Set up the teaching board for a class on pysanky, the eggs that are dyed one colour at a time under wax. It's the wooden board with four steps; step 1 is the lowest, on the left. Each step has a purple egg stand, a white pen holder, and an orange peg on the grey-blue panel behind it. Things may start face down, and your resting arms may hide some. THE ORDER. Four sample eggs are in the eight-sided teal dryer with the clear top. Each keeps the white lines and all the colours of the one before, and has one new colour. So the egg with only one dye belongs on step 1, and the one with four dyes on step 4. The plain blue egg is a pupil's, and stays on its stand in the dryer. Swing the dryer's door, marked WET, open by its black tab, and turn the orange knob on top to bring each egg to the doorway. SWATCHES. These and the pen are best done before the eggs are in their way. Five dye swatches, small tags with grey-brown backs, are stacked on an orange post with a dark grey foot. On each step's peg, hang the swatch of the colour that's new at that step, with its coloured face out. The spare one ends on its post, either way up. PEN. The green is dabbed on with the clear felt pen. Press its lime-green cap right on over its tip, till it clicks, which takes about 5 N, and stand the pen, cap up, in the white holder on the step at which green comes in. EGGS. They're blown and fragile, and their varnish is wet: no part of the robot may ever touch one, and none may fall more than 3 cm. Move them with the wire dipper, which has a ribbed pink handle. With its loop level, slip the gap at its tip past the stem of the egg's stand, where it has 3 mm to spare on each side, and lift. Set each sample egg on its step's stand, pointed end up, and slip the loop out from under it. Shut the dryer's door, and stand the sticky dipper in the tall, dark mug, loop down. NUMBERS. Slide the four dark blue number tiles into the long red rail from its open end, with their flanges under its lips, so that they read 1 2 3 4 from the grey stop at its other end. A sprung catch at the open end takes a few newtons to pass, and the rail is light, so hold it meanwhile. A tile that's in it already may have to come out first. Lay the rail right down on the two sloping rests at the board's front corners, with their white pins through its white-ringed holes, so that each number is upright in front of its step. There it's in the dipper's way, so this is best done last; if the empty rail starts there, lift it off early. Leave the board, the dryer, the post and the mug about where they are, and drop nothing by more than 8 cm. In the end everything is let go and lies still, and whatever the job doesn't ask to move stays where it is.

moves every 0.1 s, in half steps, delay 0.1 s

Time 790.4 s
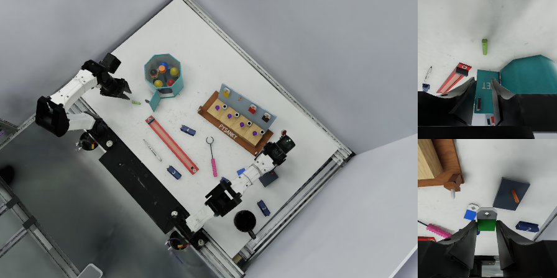C577 R559855300512599509573497432029 L409855379514599495520502598027

R474470579525502483490
R476466583527502481490
R474464583527502479490
R465462590529500477490
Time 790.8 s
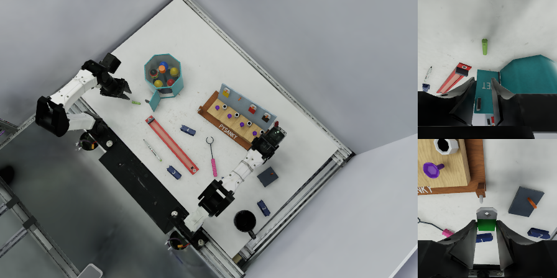C577 R553852310519597518574498432029 L409855379514599495520502598027

R474464579525500479490
R476460581527502479490
R480460581527504477490
R474460587527504475490
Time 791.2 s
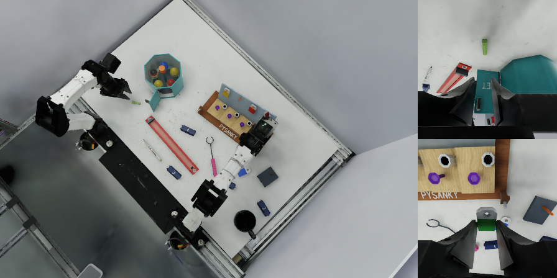C577 R547849321525593527576499435029 L409855379514599495520502598027

R476462575525502479490
R476458581527502477490
R480454579529504477490
R475452589531504476490
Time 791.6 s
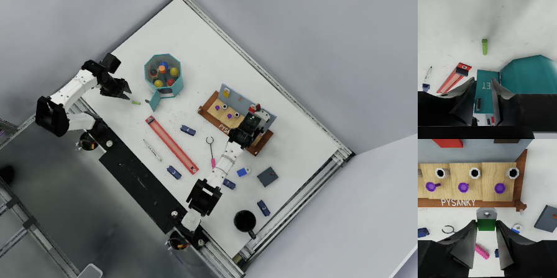C577 R541847331531588535577499436029 L409855379514599495520502598027

R478456577527504477490
R476454581529502477490
R480452581529504477490
R479448587531504476490
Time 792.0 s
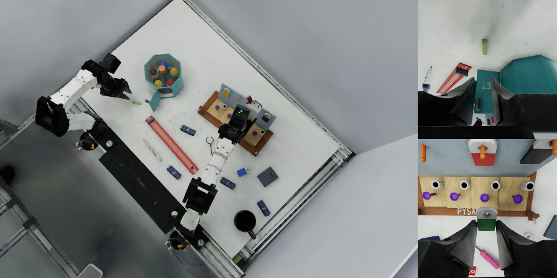C577 R536844341536583543578498438029 L409855379514599495520502598027

R477450593533504476490
R483456593531504478490
R494462586531504480490
R505470566525506483490
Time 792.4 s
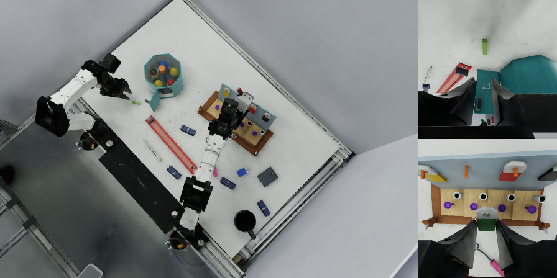C577 R530840350542575551579497439029 L409855379514599495520502598027

R511480563523506487490
R511488559519506489490
R509494561516506491490
R507492558516504491490
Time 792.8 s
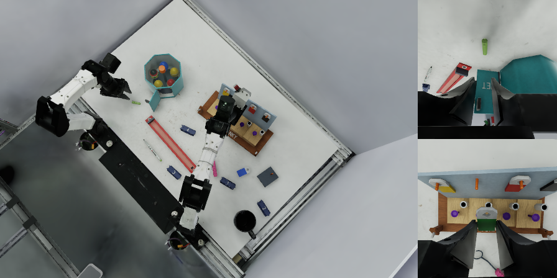C577 R530838355546570555579496439029 L409855379514599495520502598027

R509488555518504491490
R511488551518504493490
R516490549516504493490
R514494543514504495490
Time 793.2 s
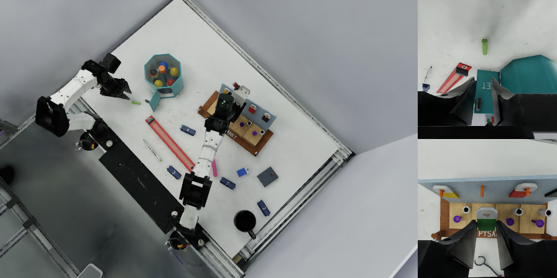C577 R530840359547568556579496439029 L409855379514599495520502598027

R514494541512504495490
R514492539512504495490
R512488537514504495490
R512486535514504495490
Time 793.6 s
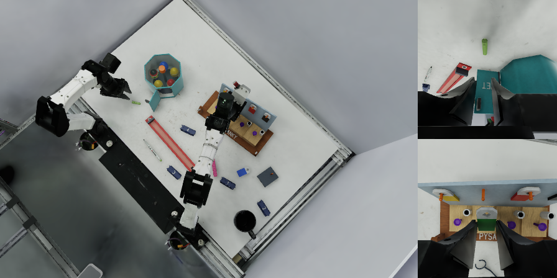C577 R531841360547568557579496439029 L409855379514599495520502598027

R510486531512504495490
R511488529512504495490
R511488529512504495490
R511488529512504495490
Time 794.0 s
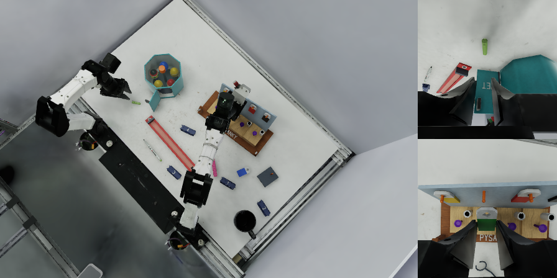C577 R531841361547567557579497439029 L409855379514599495520502598027

R509490526510504497490
R505492520506502496490
R501494512
R498494506
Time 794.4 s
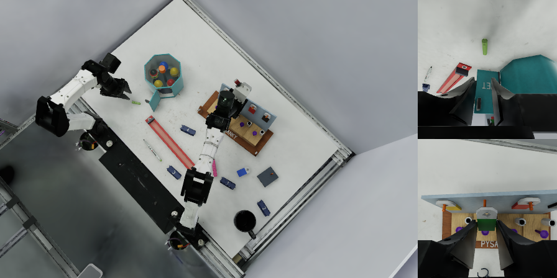C577 R532840364550564559578498437029 L409855379514599495520502598027

R496496500
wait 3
R500506498
R500512498498500502490
R500518498
R500524498496500502490
R500530500494500504490
R500536498492500504490
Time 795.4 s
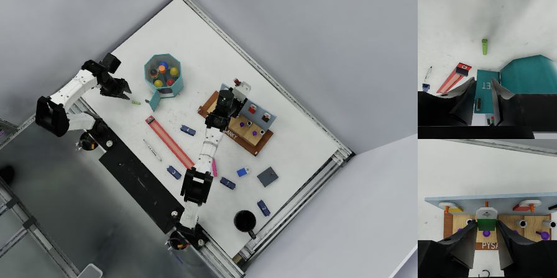C577 R532840365550563560578498437029 L409855379514599495520502598027

R498534498492500504490
R498530498494500504490
R498526496494500502490
R498522496
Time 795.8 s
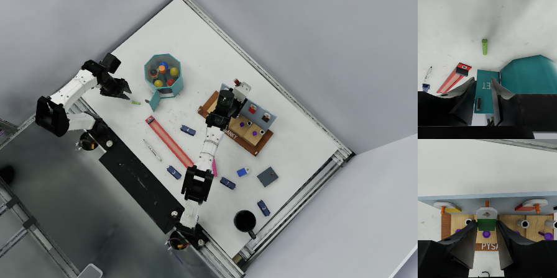C577 R532843365550565558578497437029 L409855379514599495520502598027

R498522496
R498520496
R498520496
R498518496
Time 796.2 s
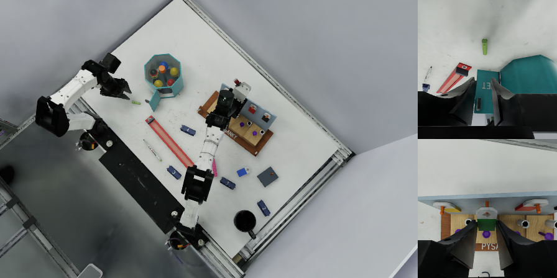C577 R532844365550565558578497437029 L409855379514599495520502598027

R498518496
R498516496
R498516496
R498516496
R498516496
R496514494
R496514494
R496514494
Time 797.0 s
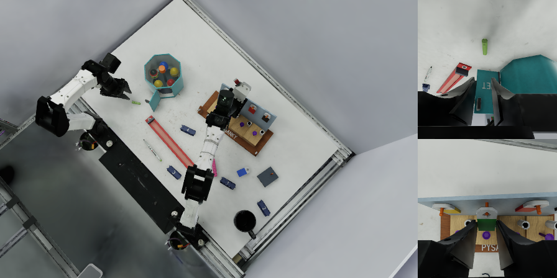C577 R533844365550564558577497437029 L409855379514599495520502598027

R496514494
R496514494
R496514494
R496512494
R496512494
R496512494
R496512494
R496512494
R496512494
R496512496
R496512496498498502490
R498510496502498498490
R500510498506500494490
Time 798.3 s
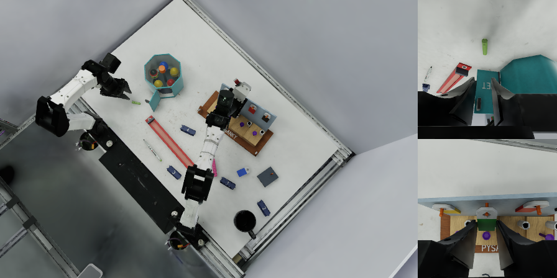C577 R533844366551563558577497436029 L409855379514599495520502598027

R502504500512500491490
R502502498515498487490
R504500500517498483490
R506500502519498479490
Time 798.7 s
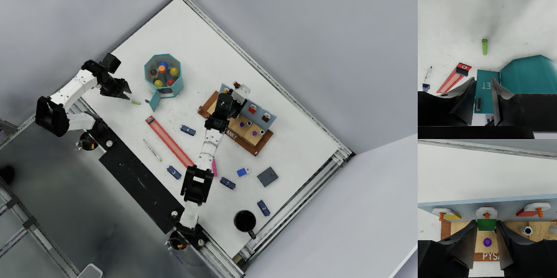C577 R534845367554557563577499436029 L409855379514599495520502598027

R506498504521498479490
R506496504521500477490
R506496502519500479490
R506494502515500481490
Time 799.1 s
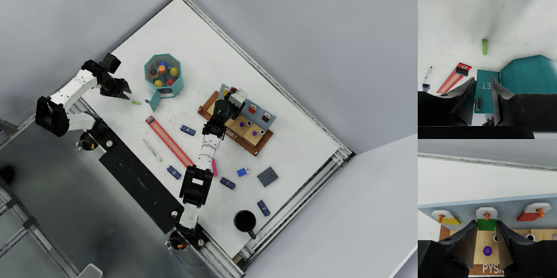C577 R535846368559541570576500436029 L409855379514599495520502598027

R504492500511500487490
R504492500507500488490
R502492500502498492490
R500494498
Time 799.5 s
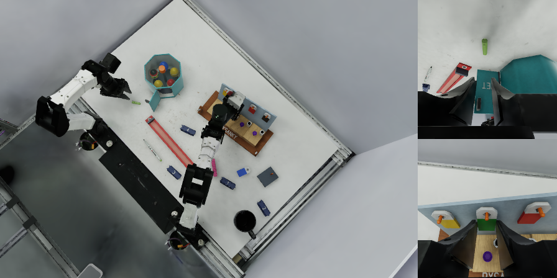C577 R535846369561533572577500436029 L409855379514599495520502598027

R500496498
R500496498
R500496498498500498516
R500496498498500498516
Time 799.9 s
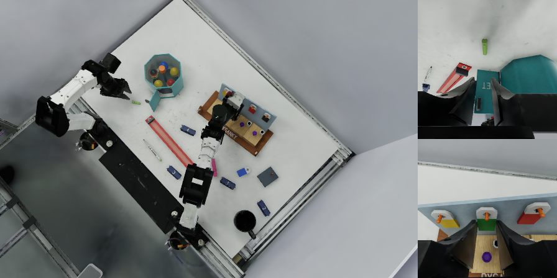C577 R535846369561533573577498436029 L409855379514599495520502598027

R500496498500500500515
R504476508506502496500
R509452516516502495500
R509446518518502495500
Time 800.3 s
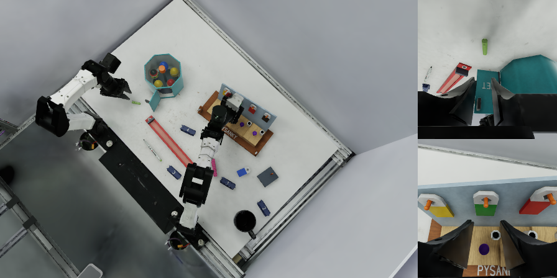C577 R534852366559540570578494437044 L409855379514599495520502598027

R509448518518502495500
R507448514516502495500
R504452508514502497500
R498458496510502499500
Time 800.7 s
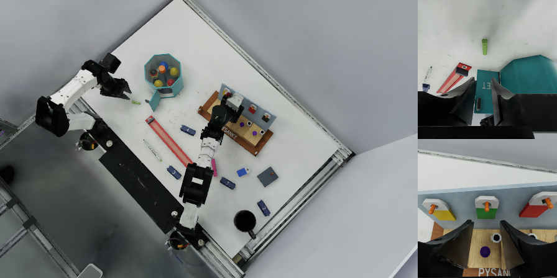C577 R534850367560537571578496437044 L409855379514599495520502598027

R493460486508502500500
R490462467504504504500
R486466451500506508500
R488480431491510518500
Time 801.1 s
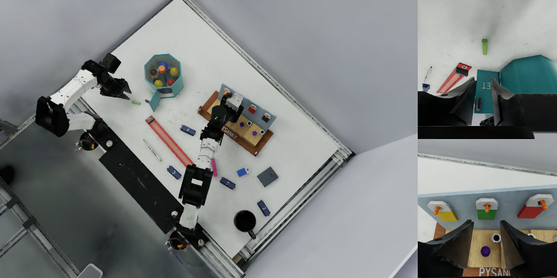C577 R534848366560536572578496437044 L409855379514599495520502598027

R490496417485514525500
R497516402476516533500
R506532390470520541500
R512544382466520546500
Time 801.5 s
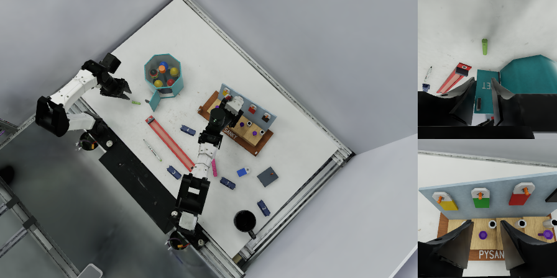C577 R531843358559543568576500435044 L409855379514599495520502598027

R516550377463522550500
R512544378463522552500
R506530384465520550500
R504518388469520550500
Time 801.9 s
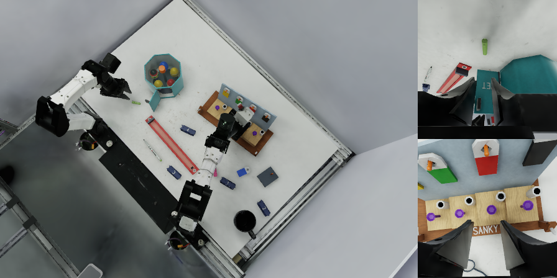C577 R535851342555565552568501427044 L409855379514599495520502598027

R502514386469520550500
R500516384469520550500
R496516384469520552500
R492522383467520552500
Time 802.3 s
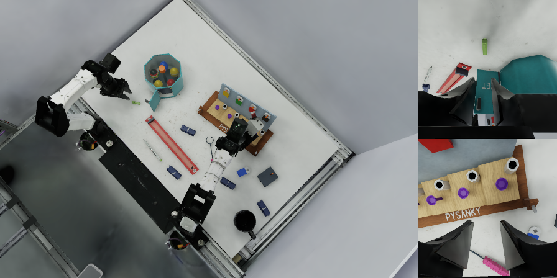C577 R538853329545581537561503421044 L409855379514599495520502598027

R492526383465520554500
R490534383463520554500
R486544381461520558500
R480550385461520556500
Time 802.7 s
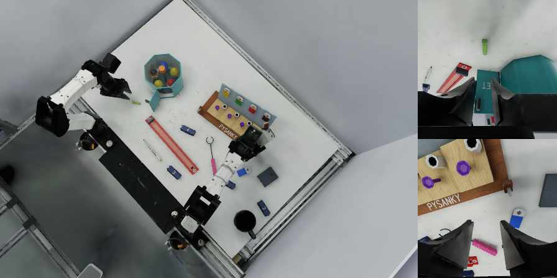C577 R541854315531592523552504415044 L409855379514599495520502598027

R477544397465516550500
R476532417472512541500
R475526433478508535500
R479522443482506529500
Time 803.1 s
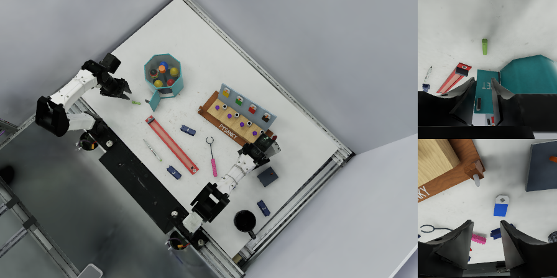C577 R542859303516598508544500410044 L409855379514599495520502598027

R481522449483506527500
R482518455485506523500
R482518461487504521500
R482516465489504519500
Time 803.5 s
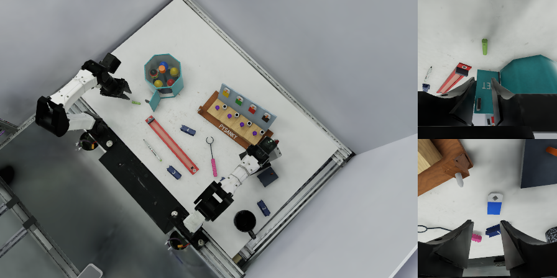C577 R542862299510599503542499409044 L409855379514599495520502598027

R482516467489504519500
R482518467489504519500
R482520469491504520500
R481518471491504518500
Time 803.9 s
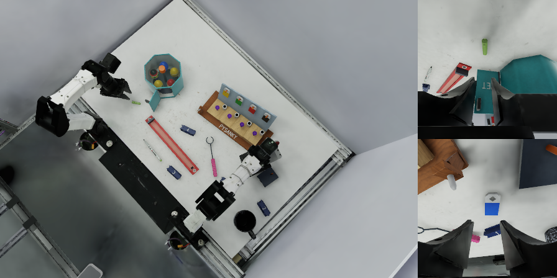C577 R543864298508600502542498409044 L409855379514599495520502598027

R481514473493504516500
R479512475491502516500
R479512475493502516500
R479512475493502516500
R479510475493504514500
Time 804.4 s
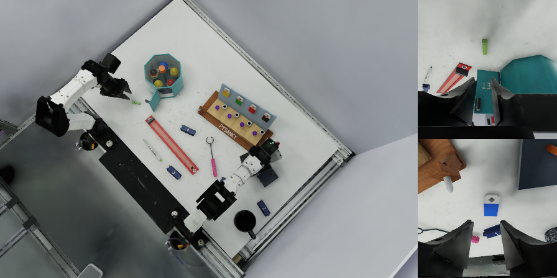C577 R543864298507600502542499409044 L409855379514599495520502598027

R481510475491504514500
R481510475491504514500
R481510479491502512500
R485506485495502510500
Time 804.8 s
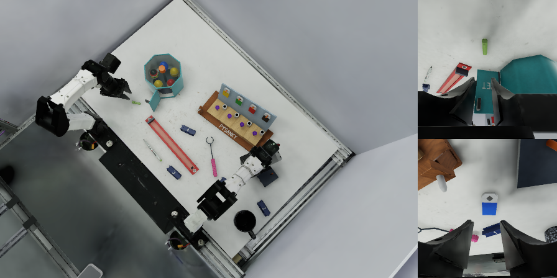C577 R542865296504600500541498409044 L409855379514599495520502598027

R488502493
R494500496
hold
hold
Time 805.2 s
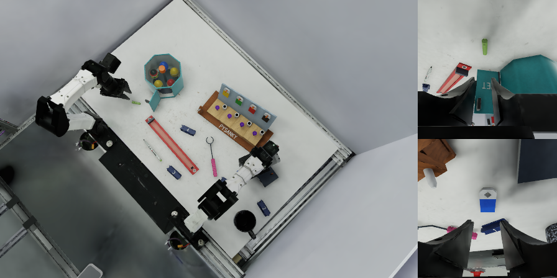C577 R540866295500600498541498409044 L409855379514599495520502598027

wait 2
R502502502
R502506502
R502516502
R506524504500500496500
R508532506
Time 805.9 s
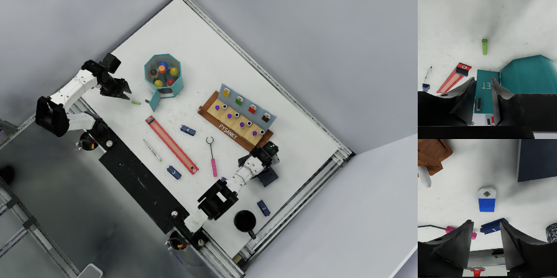C577 R539867294499600497541498409044 L409855379514599495520502598027

R512534509
R512534509
R512526509
R514522509502498494500
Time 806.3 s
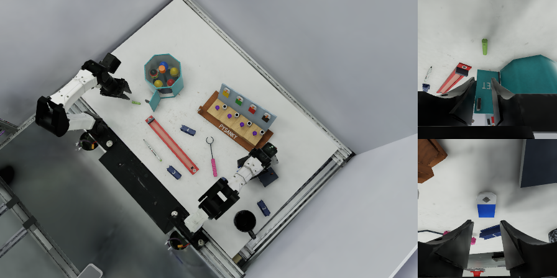C577 R539871293499600497541498409044 L409855379514599495520502598027

R514520509504498494500
R512524509
R510522507
R512520507
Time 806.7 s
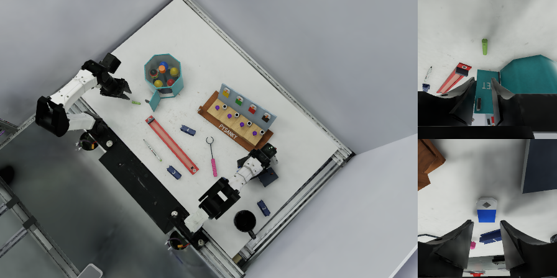C577 R539873294499600498541498409044 L409855379514599495520502598027

R514518507
R512514507
R510512505
R510508505
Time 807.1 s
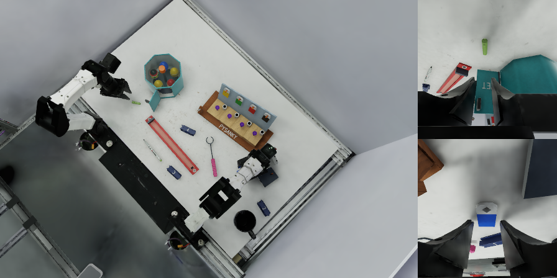C577 R540875294500600498540499409044 L409855379514599495520502598027

R510506505
R510506505
R510506505
R508506504
R506502504
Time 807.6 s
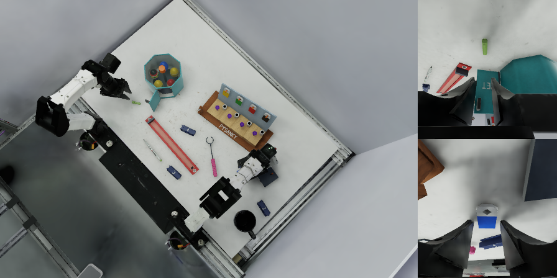C577 R540876294500600499541499409044 L409855379514599495520502598027

R504500502
hold
hold
hold
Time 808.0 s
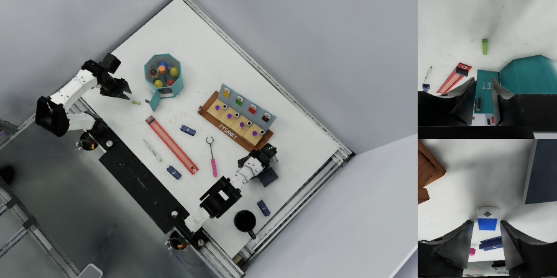C577 R540876294501600499541499409044 L409855379514599495520502598027

R500498500498500500460
R500498500500500500460
R500498500500500500471
R500498500500500500472
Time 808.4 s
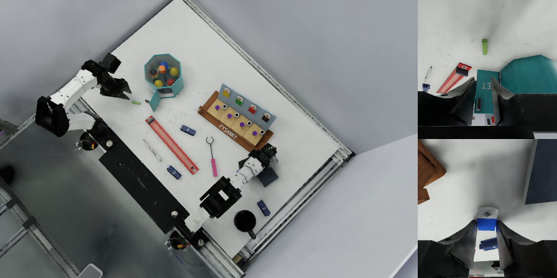C577 R540876294501600499541499409029 L409855379514599495520502598027

R500498500500500500472
R500498500500500500472
R500494500
R500490500
R504476498
R510464499
R528444493500494500490
R547430490500490498490
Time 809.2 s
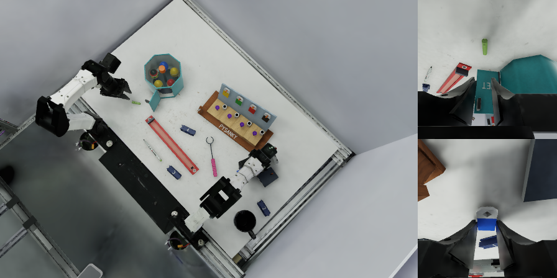C577 R541874294500600499542499409029 L409855379514599495520502598027

R569422480500484498490
R580424470498480502490
R574442464494478504490
R558458465494478506490
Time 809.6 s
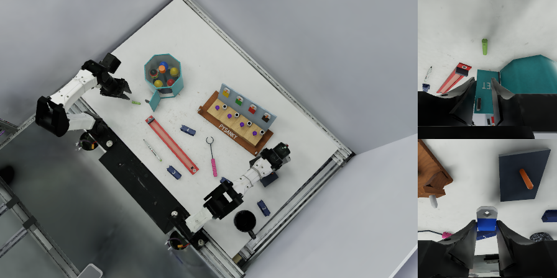C577 R554863294504600502546500411029 L409855379514599495520502598027

R538472468492480508490
R521478477494482508490
R521482483496486506490
R519486485496488504490
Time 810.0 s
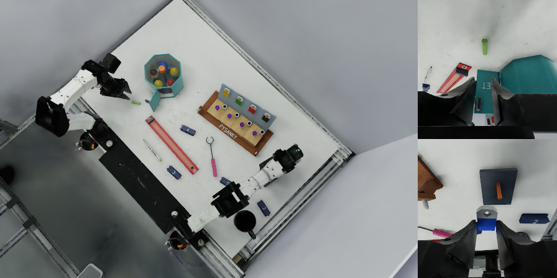C577 R562859290503600500553499415029 L409855379514599495520502598027

R519488487498490502490
R519492489498492502490
R512492491498494502490
R512498493
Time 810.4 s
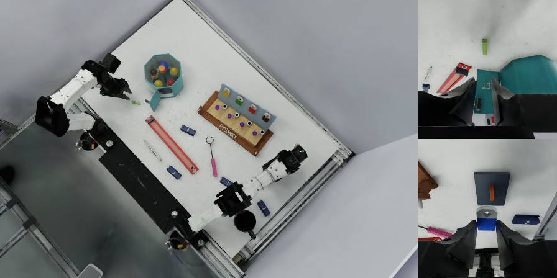C577 R566859289502600500556499417029 L409855379514599495520502598027

R508502492
R506502494
R506504496
R506504498
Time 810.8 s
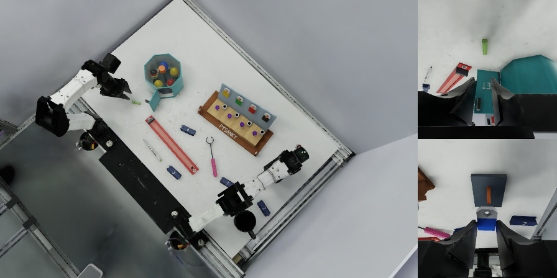C577 R567859288501600499557499418029 L409855379514599495520502598027

R504502500
R504502500
R504502500
R504502500
R504502500
R504502500
R504502500
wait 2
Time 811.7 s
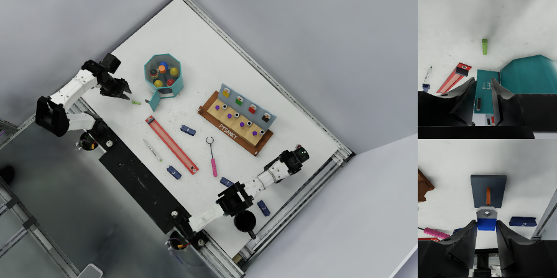C577 R567860288501600499558499418029 L409855379514599495520502598027

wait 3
R500504498
R500506498
R500510498500498498490
R498516496
R496516496
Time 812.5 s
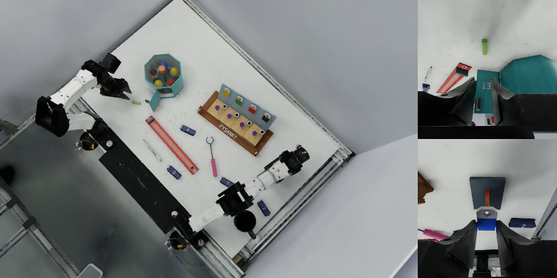C577 R567861288501600499558499418029 L409855379514599495520502598027

R502506500
R504494502
R504490502
R500490500
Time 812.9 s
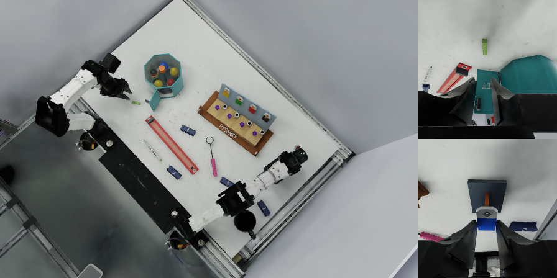C577 R567864287501600499558498419029 L409855379514599495520502598027

R500490500
R498490500
R498488500
R498488500
R500488500
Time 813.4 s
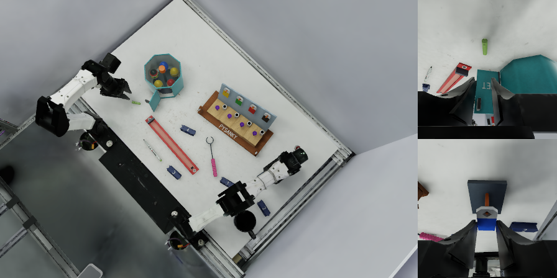C577 R567864287501600499558498419029 L409855379514599495520502598027

R502486500
R502486500
R502486500
R502488500
R500492500
hold
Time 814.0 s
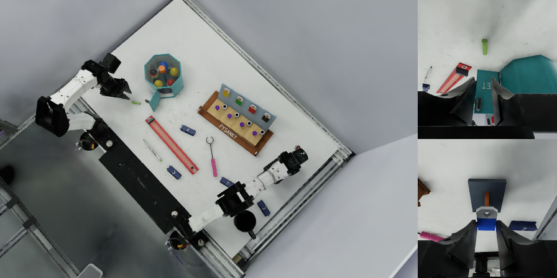C577 R567863287502600499558498419029 L409855379514599495520502598027

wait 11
R500504500
R500506500
R500510500
R500512500
R500514500
R504514502
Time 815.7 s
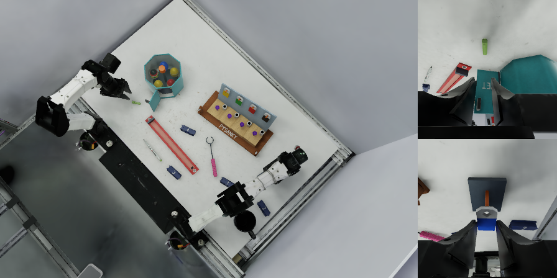C577 R567863287501600499558498419029 L409855379514599495520502598027

R506512502502500500490
R504512502
R504510502
R504510502
